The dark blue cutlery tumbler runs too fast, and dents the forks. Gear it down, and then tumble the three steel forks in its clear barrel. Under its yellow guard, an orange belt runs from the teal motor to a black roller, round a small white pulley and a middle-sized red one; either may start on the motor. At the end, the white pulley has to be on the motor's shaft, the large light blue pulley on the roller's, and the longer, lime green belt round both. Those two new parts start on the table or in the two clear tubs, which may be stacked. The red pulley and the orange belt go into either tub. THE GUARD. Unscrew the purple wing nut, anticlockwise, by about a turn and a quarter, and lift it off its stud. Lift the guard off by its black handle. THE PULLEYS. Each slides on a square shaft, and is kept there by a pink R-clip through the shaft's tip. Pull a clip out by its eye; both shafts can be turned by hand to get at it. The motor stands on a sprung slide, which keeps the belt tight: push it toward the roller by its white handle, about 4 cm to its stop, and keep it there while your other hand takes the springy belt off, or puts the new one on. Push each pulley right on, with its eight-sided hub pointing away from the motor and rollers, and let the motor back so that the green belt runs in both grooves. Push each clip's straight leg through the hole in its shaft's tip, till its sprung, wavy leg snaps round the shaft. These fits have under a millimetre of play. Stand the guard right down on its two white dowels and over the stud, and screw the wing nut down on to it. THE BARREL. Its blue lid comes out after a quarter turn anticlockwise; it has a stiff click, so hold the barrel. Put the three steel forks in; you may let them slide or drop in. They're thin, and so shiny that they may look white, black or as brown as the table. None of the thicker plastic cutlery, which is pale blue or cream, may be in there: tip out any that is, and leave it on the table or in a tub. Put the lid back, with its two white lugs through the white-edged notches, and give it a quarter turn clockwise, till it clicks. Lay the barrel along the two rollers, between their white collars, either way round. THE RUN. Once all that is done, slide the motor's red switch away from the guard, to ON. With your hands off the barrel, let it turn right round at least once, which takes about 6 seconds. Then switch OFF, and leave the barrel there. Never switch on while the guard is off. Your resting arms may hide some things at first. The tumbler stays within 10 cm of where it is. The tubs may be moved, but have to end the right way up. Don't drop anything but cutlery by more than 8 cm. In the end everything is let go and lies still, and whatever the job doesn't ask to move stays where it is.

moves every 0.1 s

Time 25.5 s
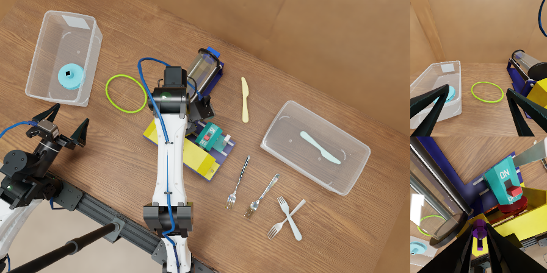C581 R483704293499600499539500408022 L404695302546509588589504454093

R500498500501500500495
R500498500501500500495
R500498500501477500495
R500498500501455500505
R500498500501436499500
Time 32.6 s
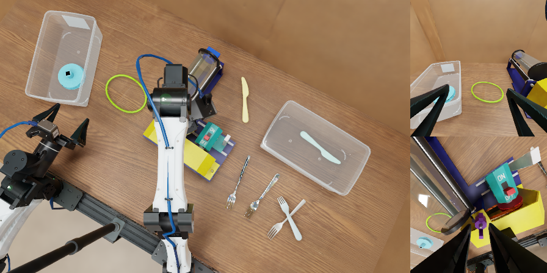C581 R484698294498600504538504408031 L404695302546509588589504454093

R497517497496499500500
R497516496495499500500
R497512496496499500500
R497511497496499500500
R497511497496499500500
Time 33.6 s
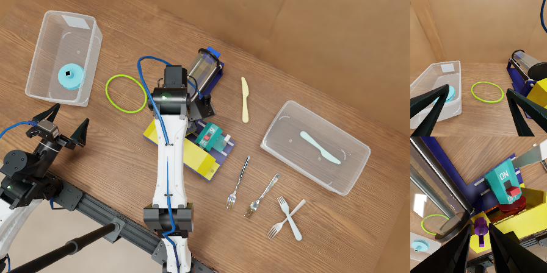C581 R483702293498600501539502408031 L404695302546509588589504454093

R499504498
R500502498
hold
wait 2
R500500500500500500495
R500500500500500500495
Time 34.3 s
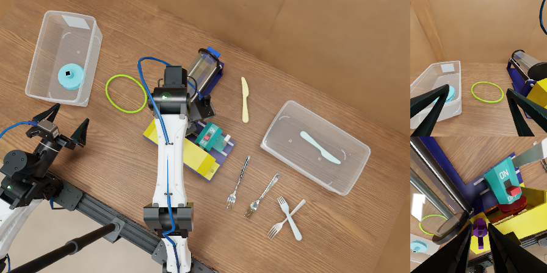C581 R483703293498600500539501408028 L404695302546509588589504454093

R500500500500500500490
R500500500500500500490
R500500500500500500490
R500500500500500500495
R500500500500500500495
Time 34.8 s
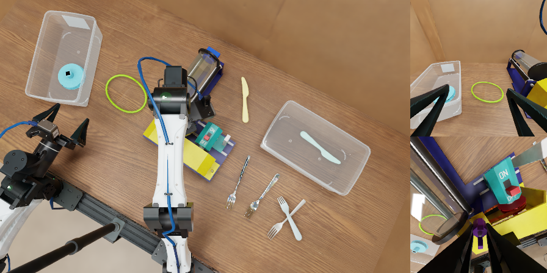C581 R483703293498600500539501408022 L404695302546509588589504454093

R500500500500479499495
R500500500500458499505
R500500500500440499500
R500500500500431499500
R500501500500427499500
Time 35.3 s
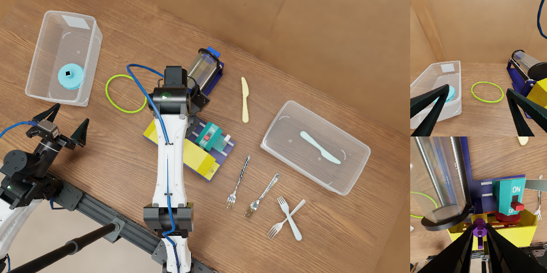C581 R482702293499600499580501440022 L404695302546509588589504454093

R500501500501425499500
R500501500500445499500
R500501500500466500500
R500501500500483500500
R501501500500491500500
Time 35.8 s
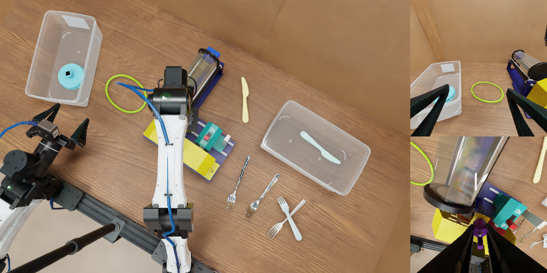C581 R482702293499600499599500489022 L404695302546509588589504454093

R501501500500495500500
R501498500500497500500
R501495500
R501493500501498500500
R501490502502498500500
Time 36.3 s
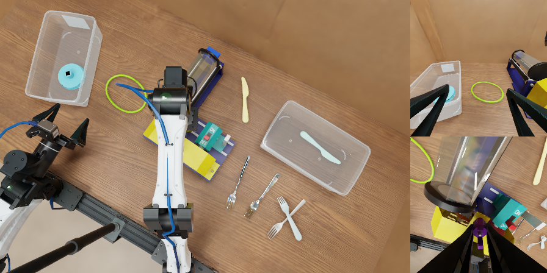C581 R482702293500600499600500492022 L404695302546509588589504454093

R501487502503498500500
R501485503503499500500
R501486503503499500500
R501487503504499500500
R501488502504499500500
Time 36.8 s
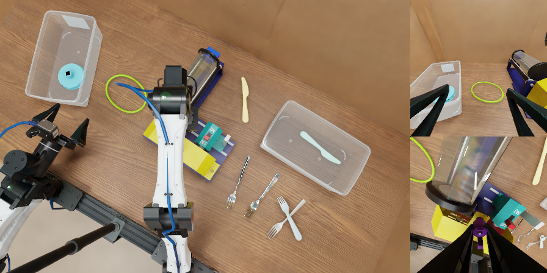C581 R482702293500600498600500492022 L404695302546509588589504454093

R501488502504499500500
R501488502503499501500
R501488502504499501500
R500489502503500500500
R500492502
R501492502
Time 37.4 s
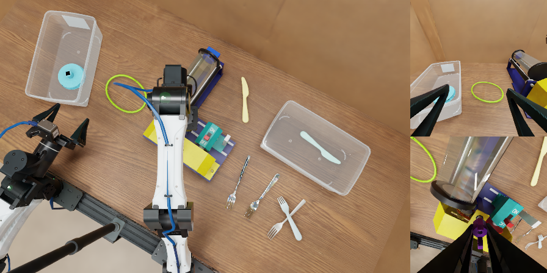C581 R482700293500600500600500493022 L404695302546509588589504454093

R501495502
R501497500
R500498500
R500498500
R500498499
R500498500
hold
R500498500
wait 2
R500494500502500500500
R501490500503500500500
R501487500505500500500
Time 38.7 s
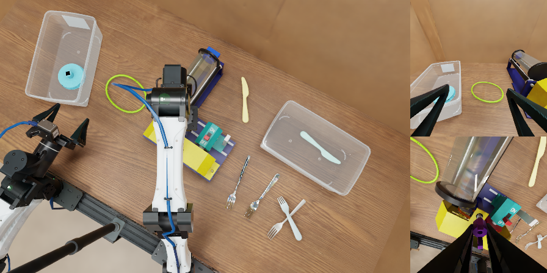C581 R482697293500600502600501493022 L404695302546509588589504454093

R500486500505500500500
R502487491506500500500
R506491481506500500500
R507500466501500500500
R509509458
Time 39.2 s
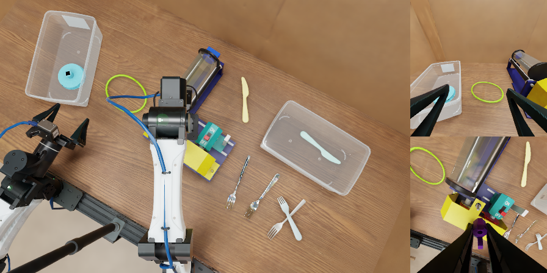C581 R483689286500599513600501492022 L404695302546509588589504454093

R509518456494500501500
R506520467494499501500
R505519469494498501500
R506519465494498500500
R507520457494498500500
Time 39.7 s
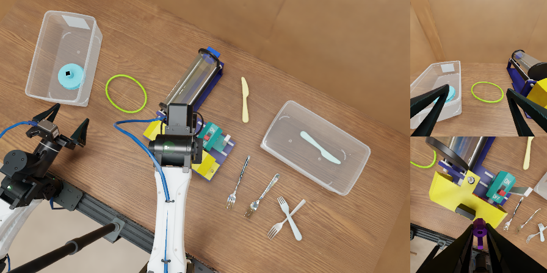C581 R485693271500600509600501491022 L404695302546509588589504454093

R506516468496498500500
R506516468495498500500
R507519464495498500500
R508522457493498501500
R506517468495498501500
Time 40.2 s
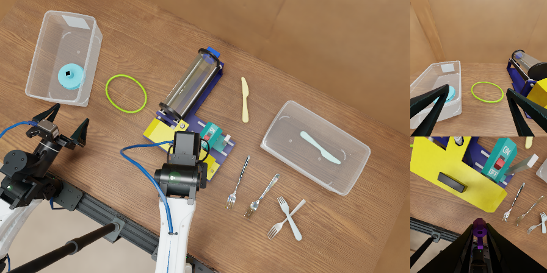C581 R488694256500600507600501491022 L404695302546509588589504454093

R505517468495498501500
R504521463494498501500
R506522457493498501500
R505518468495498501500
R504525470495498501500
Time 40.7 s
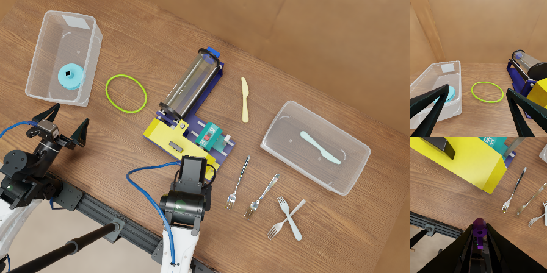C581 R490697243500600506600501491022 L404695302546509588589504454093

R503533468493497501500
R504539463492497501500
R503530473494497501500
R502535480495498501500
R502544486495498501500
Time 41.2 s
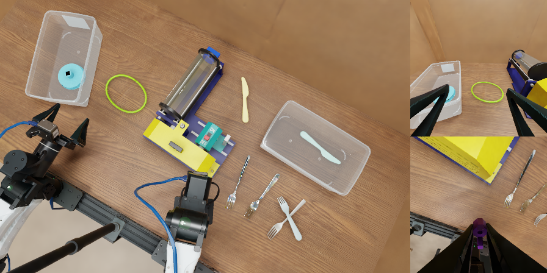C581 R491707234500600506600500491022 L404695302546509588589504454093

R501553482493498501500
R500542483493498502500
R499541485493498501500
R499543490495498501500
R498547488494498501500
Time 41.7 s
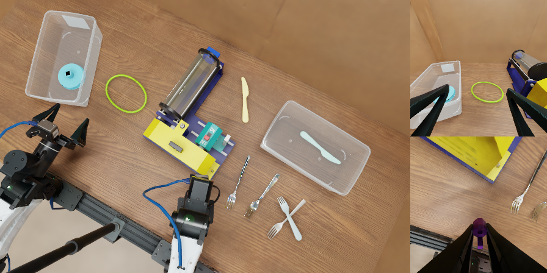C581 R492721233500600507600500491022 L404695302546509588589504454093

R498545485492498502500
R498540484491498502500
R498535485492499502500
R498531486492499502500
R498527485492499502500
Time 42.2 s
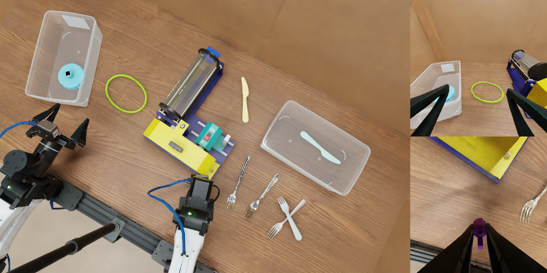C581 R492731233500600506600500492022 L404695302546509588589504454093

R497525485493499502500
R497524485493499501500
R497524485493499501500
R497524485492499502500
R497525485492499502500
